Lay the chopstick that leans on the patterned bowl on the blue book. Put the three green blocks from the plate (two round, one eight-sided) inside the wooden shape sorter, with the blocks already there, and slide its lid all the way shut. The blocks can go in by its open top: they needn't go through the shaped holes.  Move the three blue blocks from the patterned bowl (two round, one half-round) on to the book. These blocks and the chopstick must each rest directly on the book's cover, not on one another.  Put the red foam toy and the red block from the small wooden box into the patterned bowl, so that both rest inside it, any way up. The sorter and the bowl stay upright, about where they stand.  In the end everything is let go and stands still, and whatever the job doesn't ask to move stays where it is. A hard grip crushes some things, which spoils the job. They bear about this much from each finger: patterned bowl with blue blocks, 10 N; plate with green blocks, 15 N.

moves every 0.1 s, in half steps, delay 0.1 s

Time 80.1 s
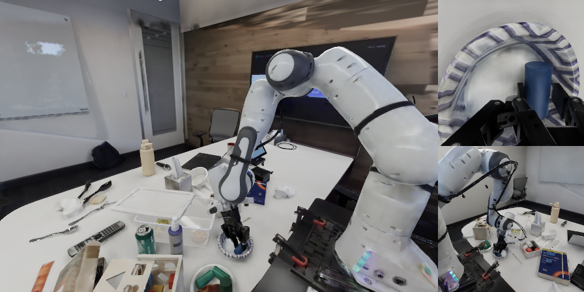C520 R528660385532590471567457440036e556495394

R500498504
R500498504
R500498504
R500498504
R500498504
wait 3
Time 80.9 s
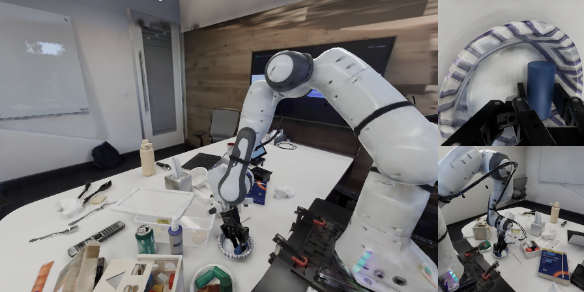C520 R527661385532590471567457440036e555496394

hold
hold
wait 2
R504498500498498498464
R504498500498498498464
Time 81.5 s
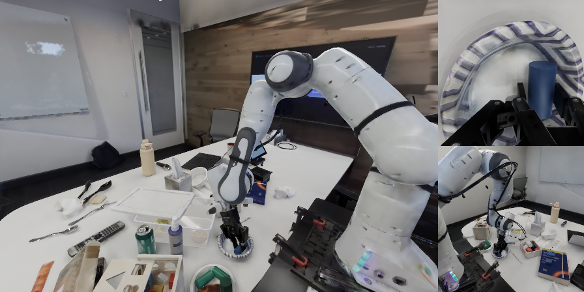C520 R527661385532590472568457440032e555496394

R502498498498498500468
R502498498498500500472
R502498496498500500472
R502498496498500500472
R502498496
R502498496
R500498496
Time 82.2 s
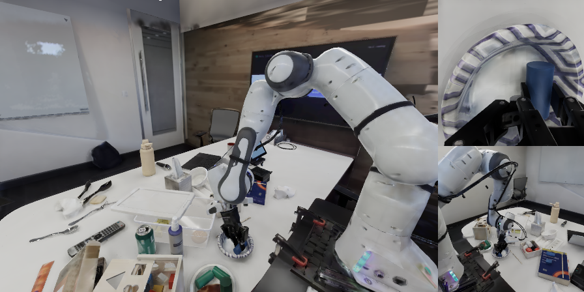C520 R528660386532590472567457440028e556496394

R500498494
R498480496498498498490
R498460498496500496490
R495432518502504500490
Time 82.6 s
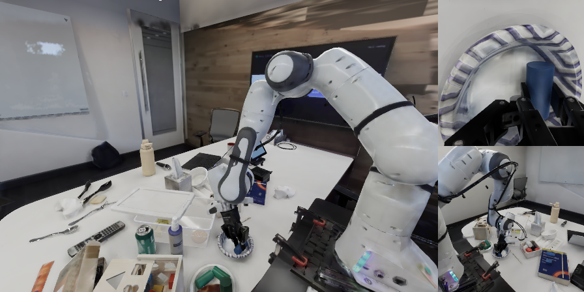C520 R528660385534589471567455441028e557494394

R491408540506510506490
R500412564511516513490
R513424577513518515490
R523440582513520515490
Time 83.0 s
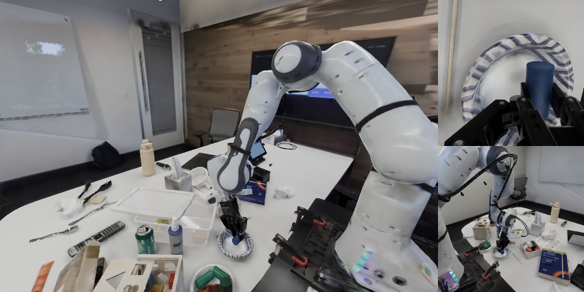C520 R526650394529592473566460437028e561489395

R518462555509516515490
R522474556509516513490
R528480560509516513490
R531482572511518513490
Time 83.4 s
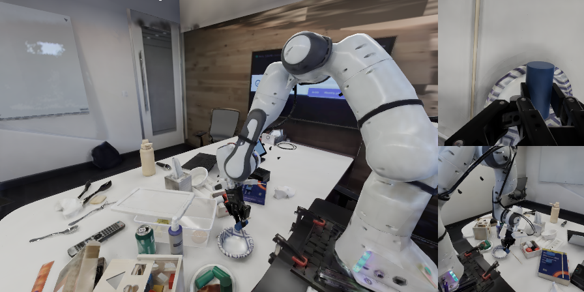C520 R530646404523594475563466431028e568484396

R526482558509514511490
R528482562509516511490
R528482566511516511490
R531482576513518513490
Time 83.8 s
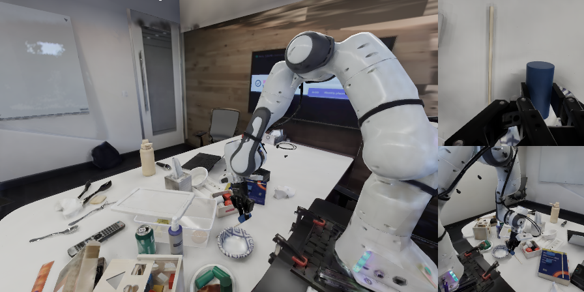C520 R535645415519596477560470426028e573483398

R524484560509514511490
R526484562509514511490
R527486568511516511490
R529486580513518511490
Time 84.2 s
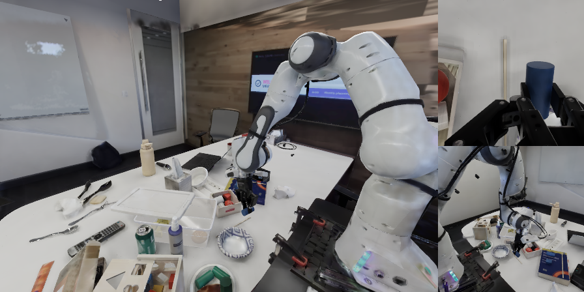C520 R540645425514597480556475421028e577482400

R522488566511514511490
R521488572511514511490
R521488578511516511490
R524490588513516511490
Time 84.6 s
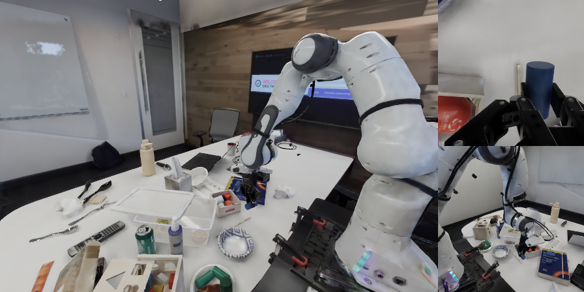C520 R545644433511598483552480417028e580482401

R517492571511514509490
R519494575511514509490
R519496579511516509490
R522498592513516509490
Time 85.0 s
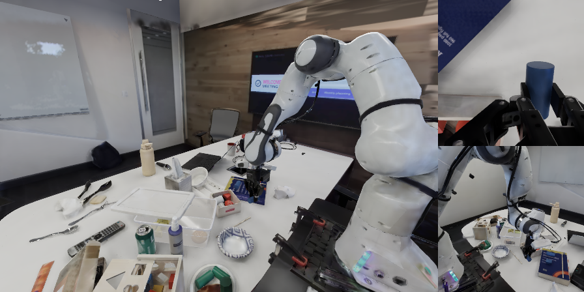C520 R550643445507599487547485413028e585482403

R517502575511514509490
R519506577511514509490
R519510581511514509490
R522510594513516509490
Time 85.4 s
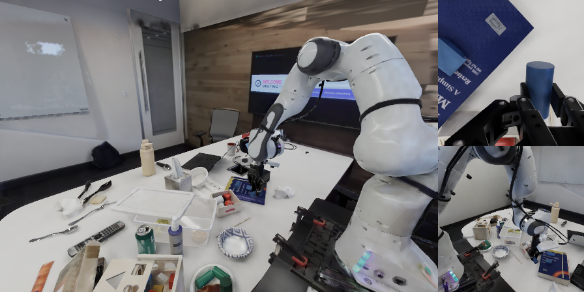C520 R555642455504599491542490410028e588483405

R515510577511514509490
R517512581511514509490
R515512579511514509490
R515510579511514509490
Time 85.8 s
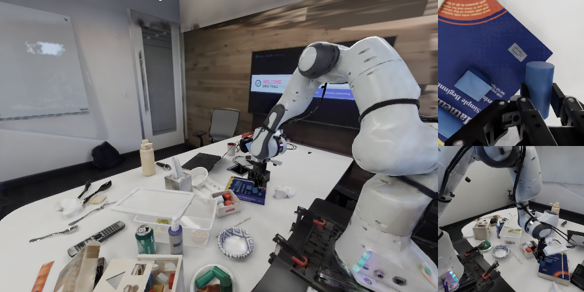C520 R559642465502600494537494407028e591485407

R513510573512512507490
R508518559510510507490
R503526546510508507490
R497530538508506507490
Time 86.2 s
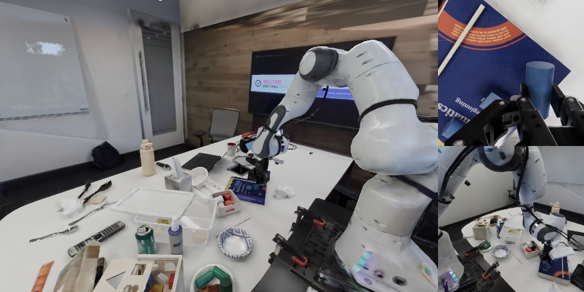C520 R563642473500600497533497406028e593487410

R496530532508506505490
R494528524506504504490
R495524518504504502490
R493522512
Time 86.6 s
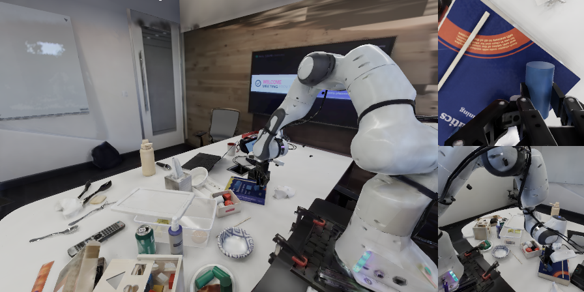C520 R564646475500600498532498405028e593491412

R495522510
R495518510
R493514514
R493510516504504502490
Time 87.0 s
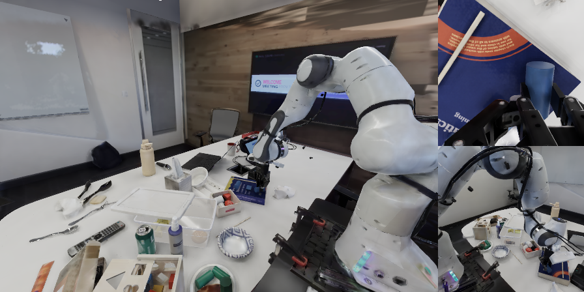C520 R564648474500600497532497405028e593492412

R491506517504504502490
R491504517504504502490
R493504516
R493504512
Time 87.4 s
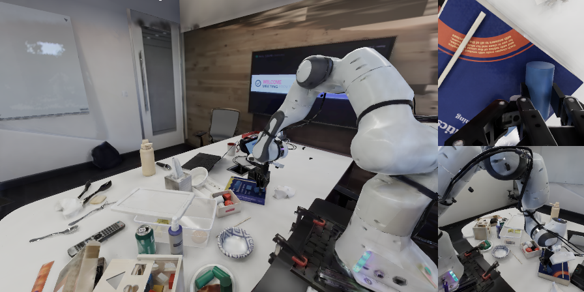C520 R564649475499600497531498405028e593493413

R495504508
R496504504
hold
hold
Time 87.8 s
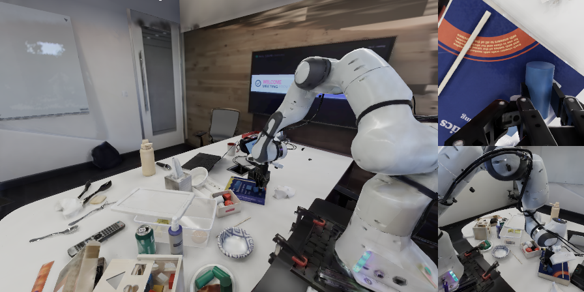C520 R563649476499600498530499405028e592493413

hold
hold
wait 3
R500498498500500500514
R500498498500500500514
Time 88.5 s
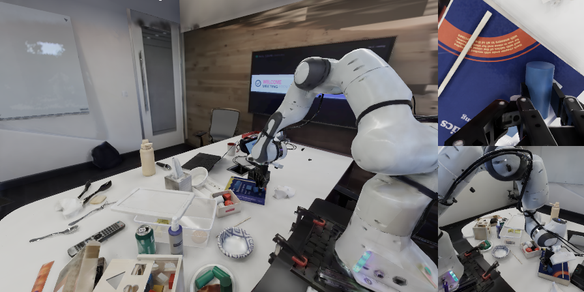C520 R563649476499600499530499405028e591493413

R500498498500500500514
R500498498500500500506
hold
hold
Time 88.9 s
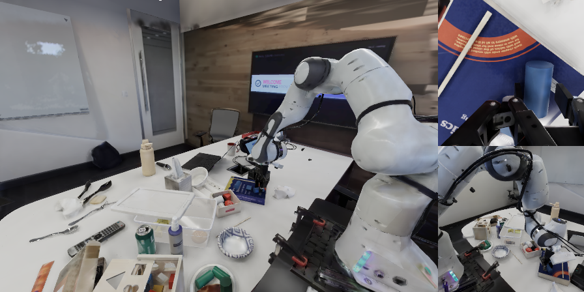C520 R563649476499600499530499405042e591493412

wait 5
R503482490
R505464482496500500500
R480454471496508496500
R455446457497516492500
R449452454495520492500
R438458446495524488522
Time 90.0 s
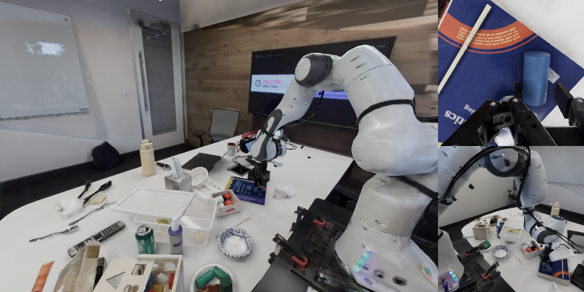C520 R560645474499600499528500404042e589490411

R436466444495528486522
R438472446495530484518
R434472445495532484508
R432472445495534484500
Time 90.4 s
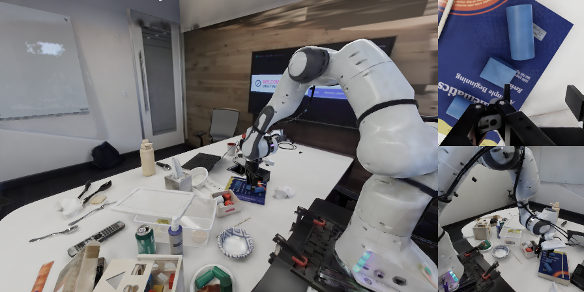C520 R546641467504600498515497401064e579487405

R435472452495534484500
R433472453495536484500
R431474457495536484500
R432476461495534484500
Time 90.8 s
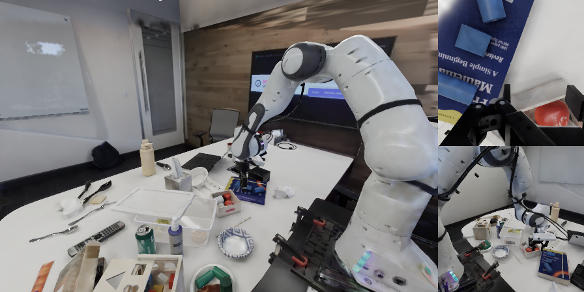C520 R534638459510599496499496400064e571485399

R454482475497526488500
R461484481497522490500
R471486486497522490500
R473488486495520490500
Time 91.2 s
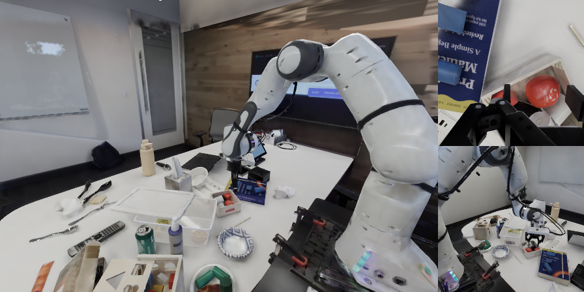C520 R526636455512599494489495401064e566485396

R473488488497518490500
R475492488497516490500
R482496493497514492500
R486498497497512492500
